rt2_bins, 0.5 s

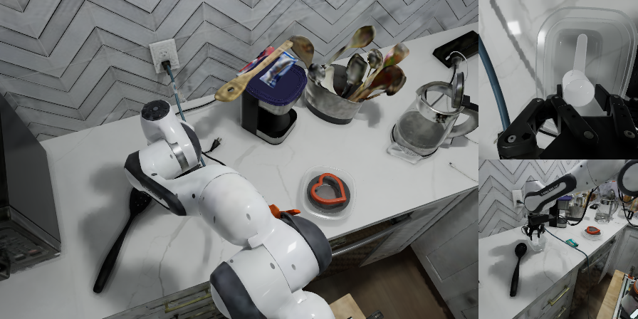R 660 58 57, -1 0 -100, 29 96 0, 52. Camera 68 146 1138, 44 -23 -87, -46 -89 0

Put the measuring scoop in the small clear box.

0 128 128 188 128 128 128 105
